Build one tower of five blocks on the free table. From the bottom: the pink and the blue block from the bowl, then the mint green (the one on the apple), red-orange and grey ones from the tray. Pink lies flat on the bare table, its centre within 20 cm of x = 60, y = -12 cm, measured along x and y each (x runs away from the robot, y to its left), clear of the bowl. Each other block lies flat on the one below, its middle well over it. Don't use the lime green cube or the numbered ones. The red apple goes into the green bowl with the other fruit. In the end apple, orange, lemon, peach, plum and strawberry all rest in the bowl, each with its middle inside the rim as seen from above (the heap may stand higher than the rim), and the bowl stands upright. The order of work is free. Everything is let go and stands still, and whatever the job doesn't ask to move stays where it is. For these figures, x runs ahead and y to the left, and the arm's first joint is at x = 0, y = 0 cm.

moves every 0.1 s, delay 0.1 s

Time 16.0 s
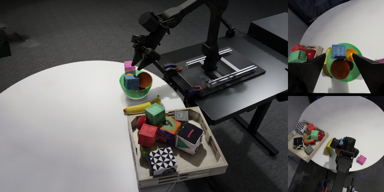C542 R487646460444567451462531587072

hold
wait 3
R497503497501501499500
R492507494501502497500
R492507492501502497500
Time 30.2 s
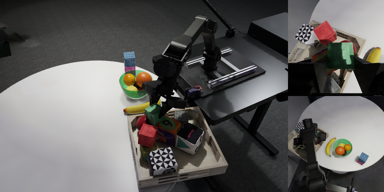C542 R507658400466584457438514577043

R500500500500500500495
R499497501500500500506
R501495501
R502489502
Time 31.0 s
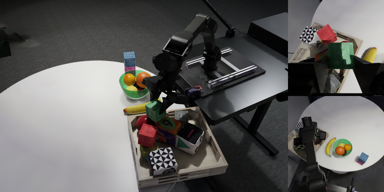C542 R507652401466584458438514577042

R500495500
hold
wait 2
R495498506500501500500
R480496522501504501500
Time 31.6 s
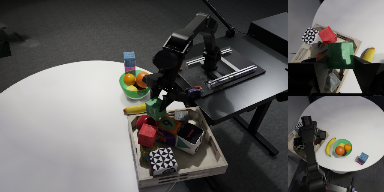C542 R507651402466584458438514577042

R463494546502508502500
R450491570503511503500
R446491591503514503500
R449491606504517503500
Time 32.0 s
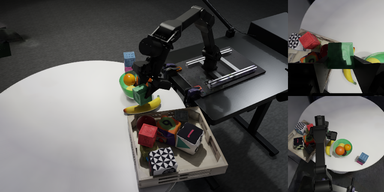C542 R489647428458584466450510586042

R459493614504517503500
R471494616505517502500
R484496612505517502500
R495498601504515502500
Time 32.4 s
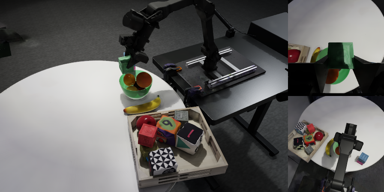C542 R476644474449584482472503596042

R504501584504513501500
R507501562503510500500
R506501537502506500500
R503500514
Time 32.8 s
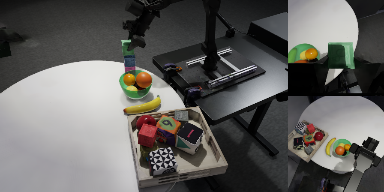C542 R477644499447584493485499599042

R501500502
hold
hold
hold
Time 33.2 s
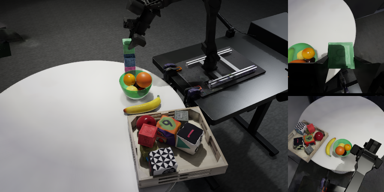C542 R478644501446584493486499599042

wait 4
R500506500
R500512500499500500500
R500511500
R500507500
R500505501
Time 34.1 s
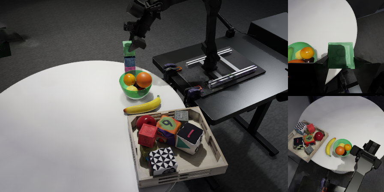C542 R478647501446584493486500599042

R500505501
R500505500
R500503499
R500503500
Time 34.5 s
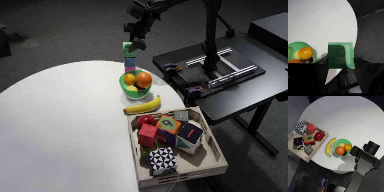C542 R478649501446584493486500599042

R500501500500500500524
R500501500500500500524
R500501500500500500515
hold
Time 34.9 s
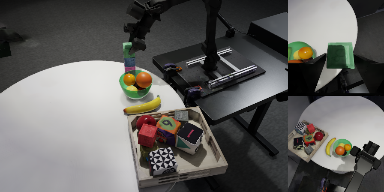C542 R478649501446584493486500599068

hold
hold
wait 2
R502495501500500500510
R504491501500500500510
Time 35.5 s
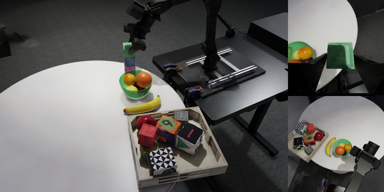C542 R478649501446584493486500599070

R505487501500500500506
R505486500
R505486500
R505486501
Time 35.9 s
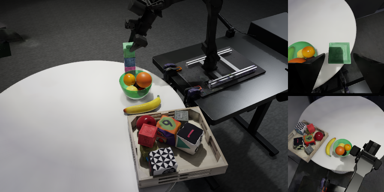C542 R480644501446584493486500599076

R506486501
R506486501
R505485500
R505487501
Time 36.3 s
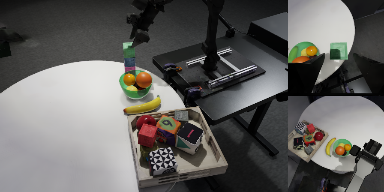C542 R482638501446584493486500599076

R505486501
R504492500
R502497499
hold
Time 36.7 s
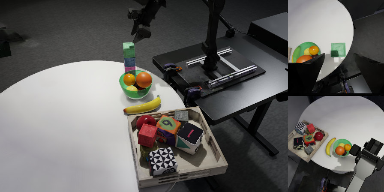C542 R483634502446584493486500599076

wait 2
R496501492500497500500
R489503470499490502500
R481506439498482504500
R480509408497474506500
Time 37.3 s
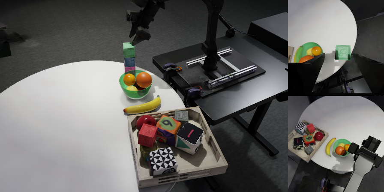C542 R481635494446583487478500598076

R487512383497467507500
R500516366496463508500
R518519357495462508500
R536521359494463508500
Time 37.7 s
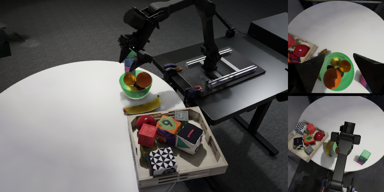C542 R479643439452575454432501573076

R550522371494465507500
R556521391495469506500
R551517419496477505500
R533510453497487503500
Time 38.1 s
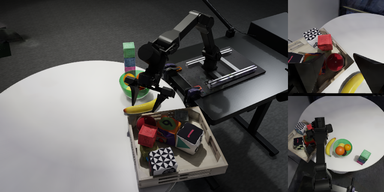C542 R498651397470569434409499541076

R513503482499495501500
R501500497
hold
hold
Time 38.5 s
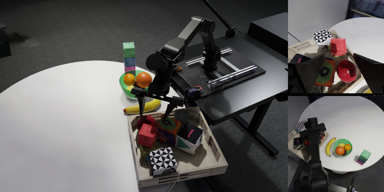C542 R503653389474567431406498534076

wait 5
R499504496
R497508491
R496508491
R497508490
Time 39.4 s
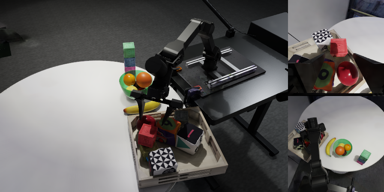C542 R503655387474567431406498533076

R496509490
R497509490
R495509491
R496506491
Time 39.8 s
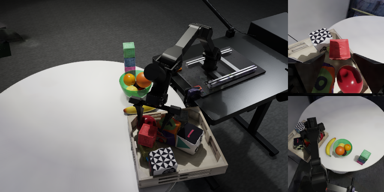C542 R501659384474567431406498533076

R496507492
R498505494
R498504495
R498505495
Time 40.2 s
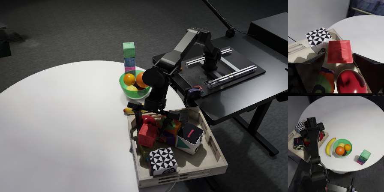C542 R500661381474567431406498533076

R498505496501500500495
R499503497501500500495
R498500499500500500492
R498499500499500500492
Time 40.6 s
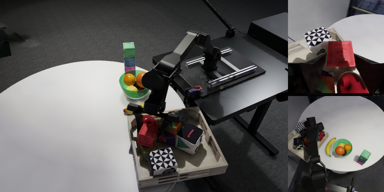C542 R500663379474568431406498533069

R500500501500500500495
R500500500500500500492
R499499501500500500492
R500499500500500500492
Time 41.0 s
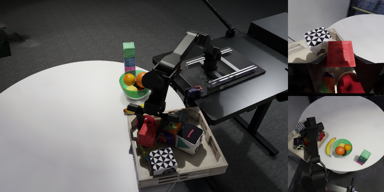C542 R500663379474568431406498533048

R500501500500500500492
R500501500500500500492
R500501500500500500492
R500499500500500500495
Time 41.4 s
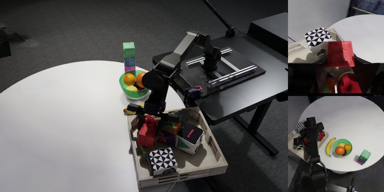C542 R500663379474568431406498533044

R500499500500500500495
R500497501500500500506
R500494501
R501489501
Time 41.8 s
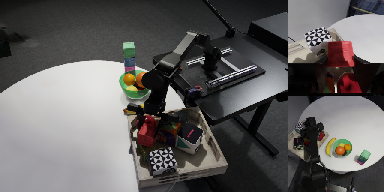C542 R500662379474568431406498533043

R502486502
R501484503
R501485503
R501490501
